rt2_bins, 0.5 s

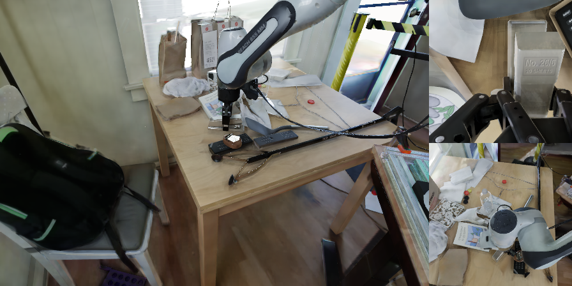R 282 618 37, -2 0 -100, -99 -13 2, 39. Camera -466 484 571, 75 18 -63, 25 -97 2

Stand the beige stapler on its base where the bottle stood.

0 128 128 119 128 128 128 255
